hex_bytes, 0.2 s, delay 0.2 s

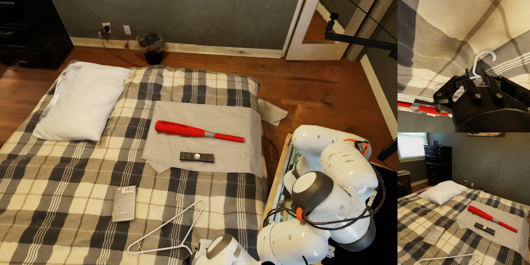R -25 1167 183, -24 90 36, -82 1 -57, 37. Camera 1187, 0 81 58, 100 0 0

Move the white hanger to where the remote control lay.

7FD7FE805800800800924
